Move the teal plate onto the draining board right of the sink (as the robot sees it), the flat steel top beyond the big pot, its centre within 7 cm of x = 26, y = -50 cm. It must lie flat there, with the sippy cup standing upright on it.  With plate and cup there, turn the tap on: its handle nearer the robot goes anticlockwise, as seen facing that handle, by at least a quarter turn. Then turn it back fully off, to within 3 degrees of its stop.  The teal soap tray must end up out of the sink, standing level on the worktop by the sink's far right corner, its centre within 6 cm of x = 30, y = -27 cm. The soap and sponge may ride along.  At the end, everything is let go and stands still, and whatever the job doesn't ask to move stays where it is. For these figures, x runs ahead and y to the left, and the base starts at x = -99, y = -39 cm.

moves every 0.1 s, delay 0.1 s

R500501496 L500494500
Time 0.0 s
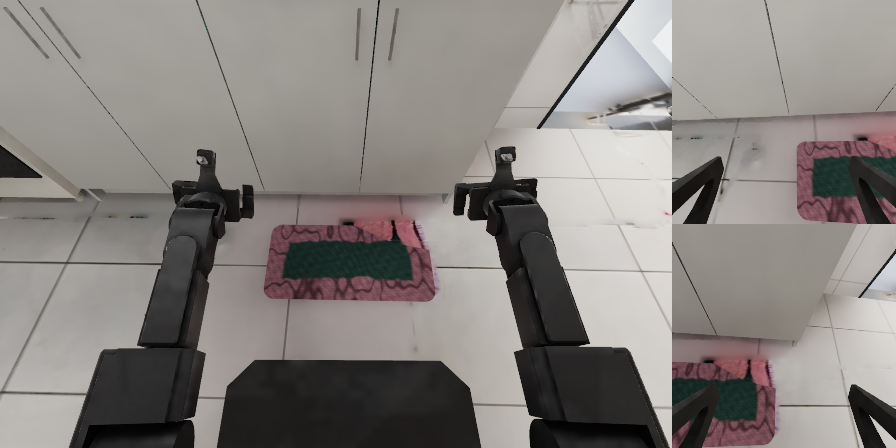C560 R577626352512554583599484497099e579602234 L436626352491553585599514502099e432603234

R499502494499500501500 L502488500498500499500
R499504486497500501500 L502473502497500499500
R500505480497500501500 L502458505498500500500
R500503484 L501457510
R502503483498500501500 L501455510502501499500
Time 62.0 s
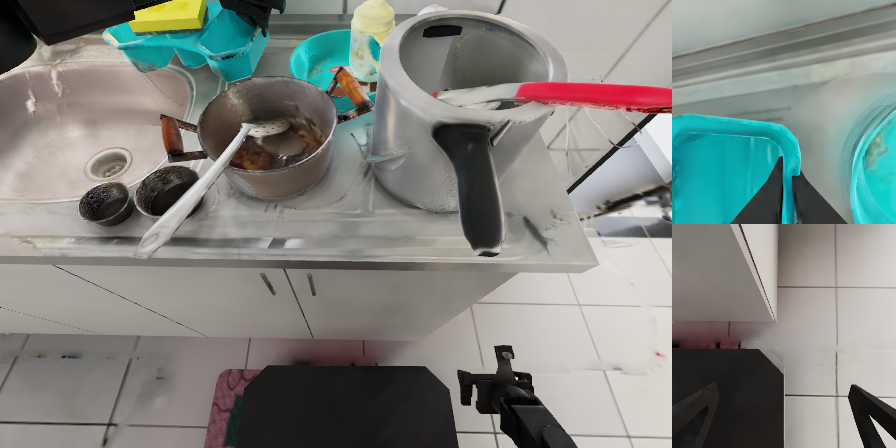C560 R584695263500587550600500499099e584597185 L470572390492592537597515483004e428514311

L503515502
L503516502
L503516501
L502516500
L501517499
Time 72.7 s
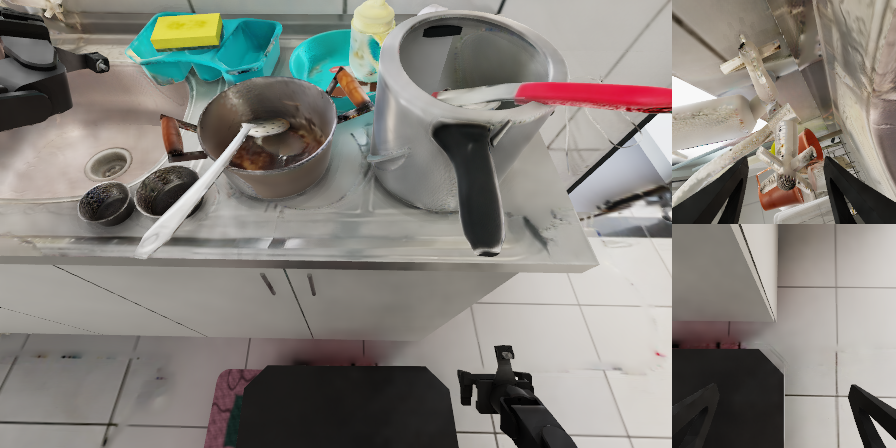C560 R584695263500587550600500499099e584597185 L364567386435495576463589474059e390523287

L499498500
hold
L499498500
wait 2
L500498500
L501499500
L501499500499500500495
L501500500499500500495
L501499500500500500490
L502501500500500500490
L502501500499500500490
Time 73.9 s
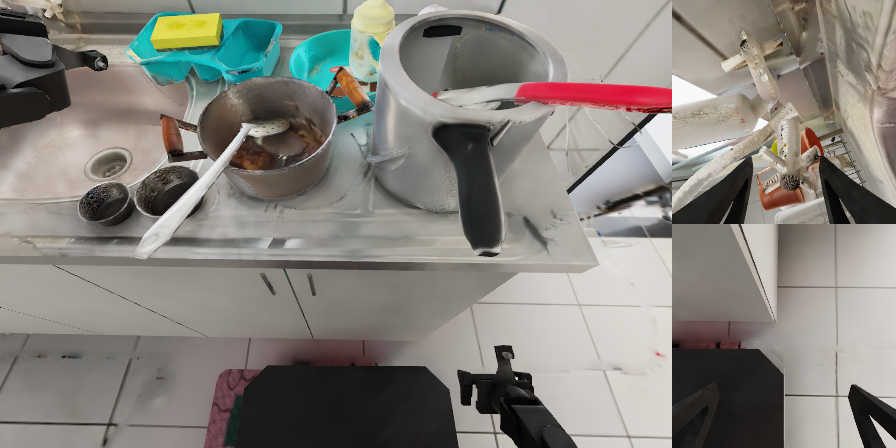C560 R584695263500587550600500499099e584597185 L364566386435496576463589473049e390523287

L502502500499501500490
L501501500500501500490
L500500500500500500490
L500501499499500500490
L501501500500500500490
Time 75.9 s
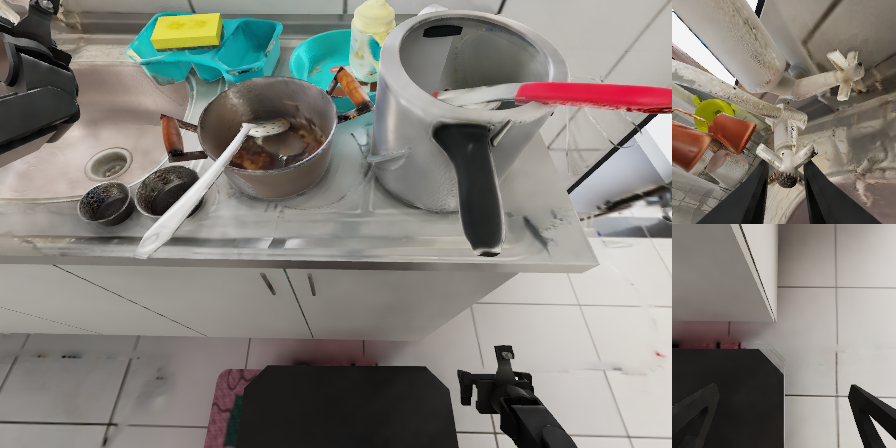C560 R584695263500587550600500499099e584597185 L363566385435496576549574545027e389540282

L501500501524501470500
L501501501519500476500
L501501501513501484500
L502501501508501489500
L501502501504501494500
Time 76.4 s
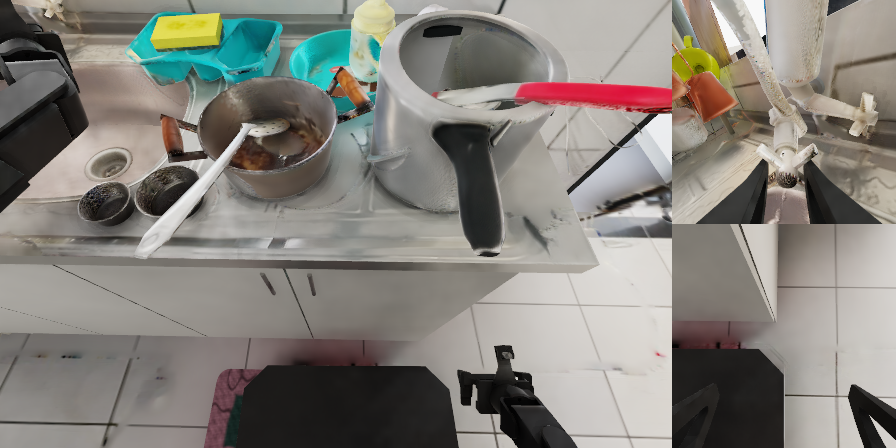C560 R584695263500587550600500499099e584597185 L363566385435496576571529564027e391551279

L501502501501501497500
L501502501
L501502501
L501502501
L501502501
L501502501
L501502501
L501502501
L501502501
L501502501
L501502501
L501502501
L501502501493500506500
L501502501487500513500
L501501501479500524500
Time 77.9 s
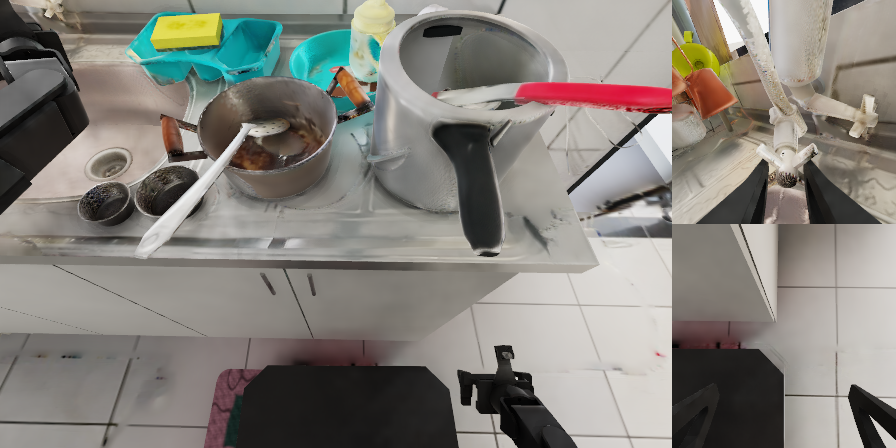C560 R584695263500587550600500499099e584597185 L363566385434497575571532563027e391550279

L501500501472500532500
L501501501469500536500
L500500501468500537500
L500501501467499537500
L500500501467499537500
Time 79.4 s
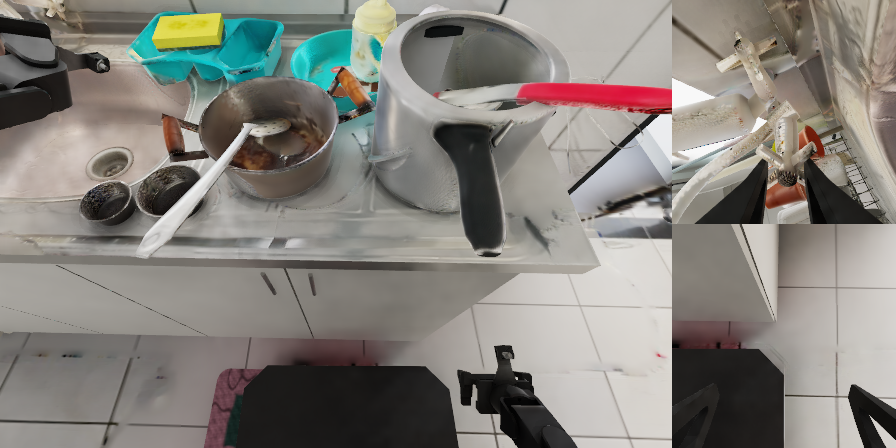C560 R584695263500587550600500499099e584597185 L364566386434496575461587470028e389524285

L498499500498500503500
L499499500498500503500
L499499500498500503500
L499499500498500503500
L499499500498500503500
L499499500498500503500
L499499500498500503500
L499499500498500503500
L499499500498500503500
L499499500498500503500
L499499500498500503500
L499499500498500503527
L498499500498500503527
L499499500499500502519
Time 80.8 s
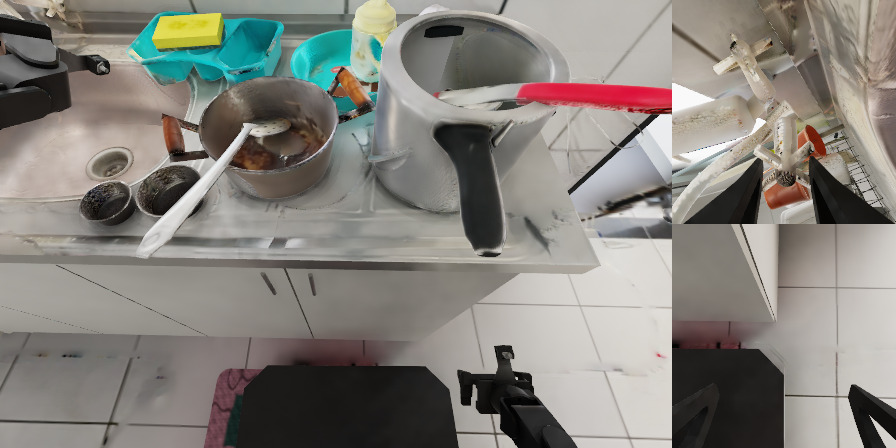C560 R584695263500587550600500499099e584597185 L364567386435497576459586468043e389524286

L499497501
L499497501
L499498501
hold
L501499497501500499500
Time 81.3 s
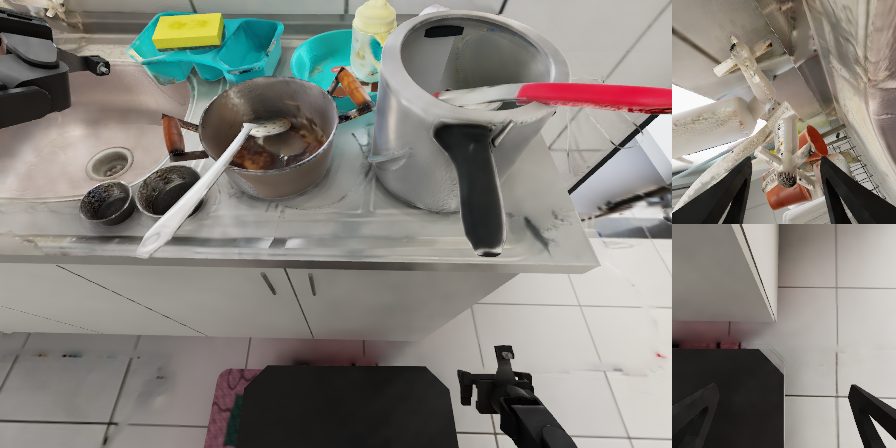C560 R584695263500587550600500499099e584597185 L364567386435496576458585468053e389524286

L504499494502500498500
L509499486503500496517
L515500480504501494517
L509502483502501495510
L506501484500501496500
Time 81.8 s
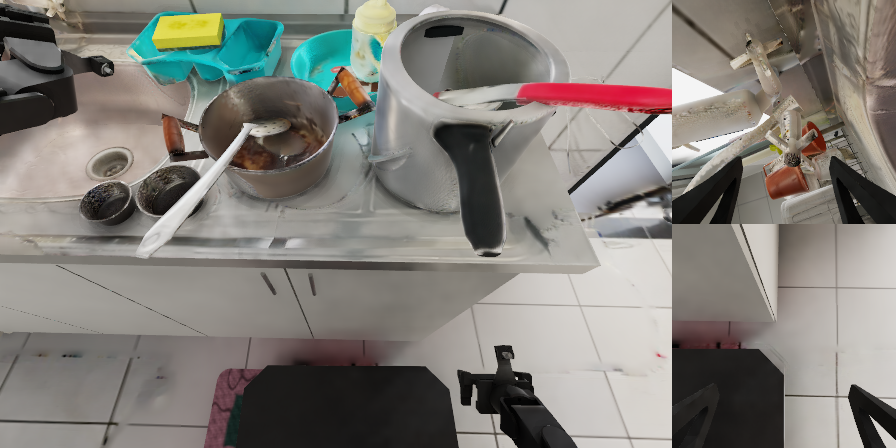C560 R584695263500587550600500499099e584597185 L368566383435495576460587472069e387523283

L507500483500501497500
L506498482501501497500
L504497485
L505496488
L505497492
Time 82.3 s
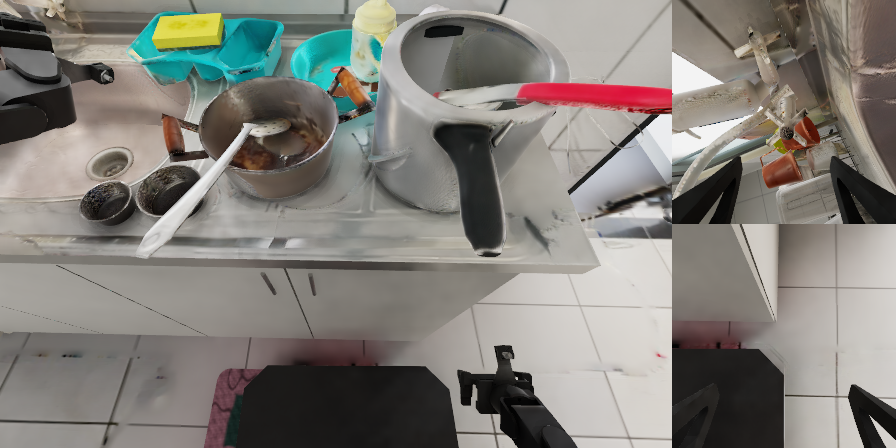C560 R584695263500587550600500499099e584597185 L370566377435496576462588472069e383522279

L503496492
L501496491
L501495489
L501495489
L501496492
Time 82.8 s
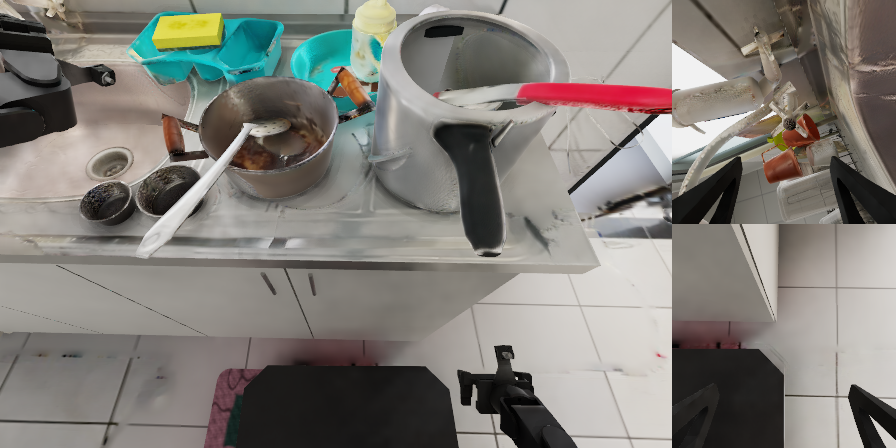C560 R584695263500587550600500499099e584597185 L372565374435496576463589473069e382521277

L501498495
L500498496
L499498496
L499498496
L499498496
L498498497
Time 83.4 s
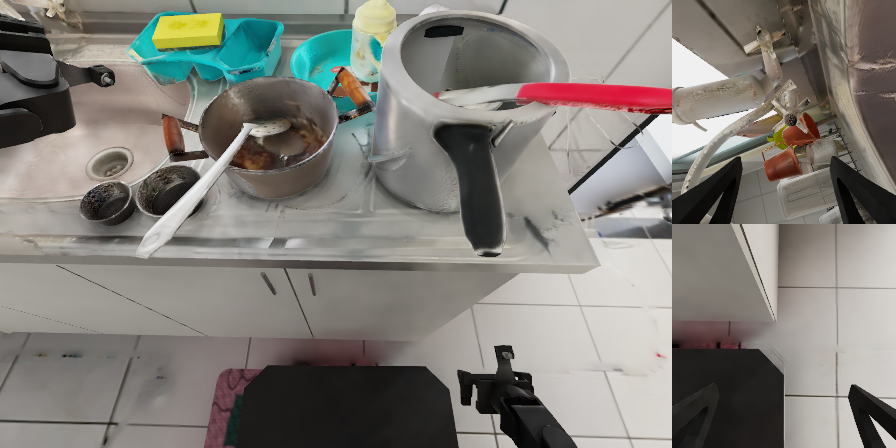C560 R584695263500587550600500499099e584597185 L373565373435496576463589473069e381521276

L499499498
hold
hold
hold
hold
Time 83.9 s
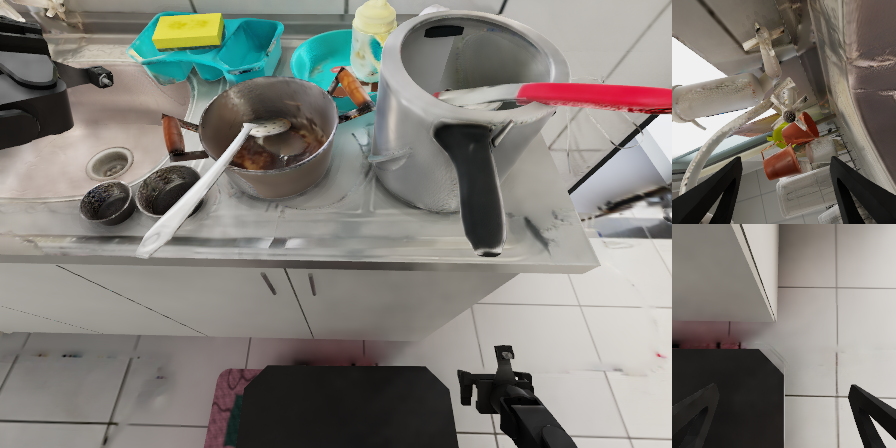C560 R584695263500587550600500499099e584597185 L372565372435496576463589473069e381521276

hold
hold
hold
hold
hold
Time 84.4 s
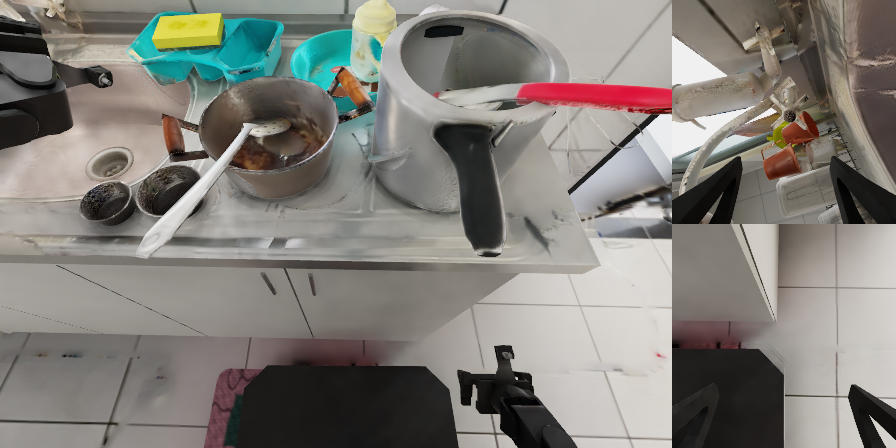C560 R584695263500587550600500499099e584597185 L372564372435496576463589473069e381521276

hold
hold
hold
hold
hold
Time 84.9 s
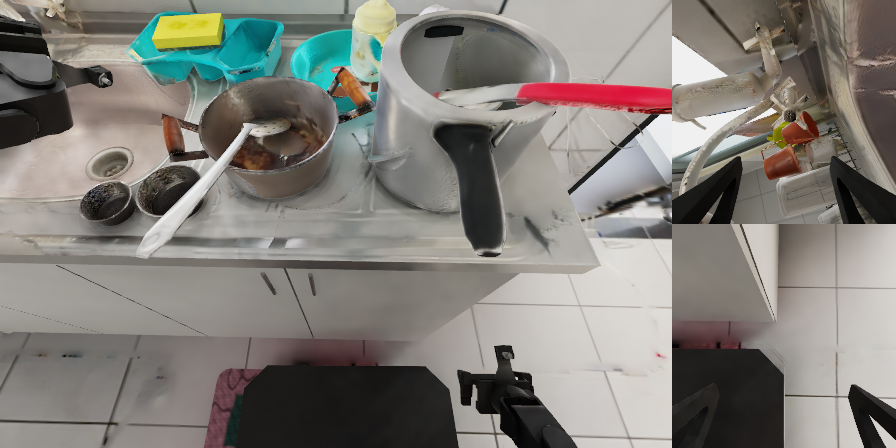C560 R584695263500587550600500499099e584597185 L372564372435496576463589473069e381521276

done
